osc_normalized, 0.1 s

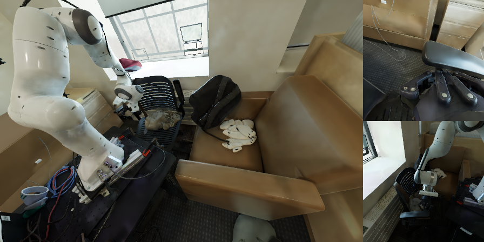R 312 387 -37, -36 71 -60, 86 50 8, 0. Camera 15 -549 543, 52 48 -71, 52 -84 -18

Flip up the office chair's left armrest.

[0.058, 0.027, 0.086, 0.046, -0.085, 0.068, 0.99]
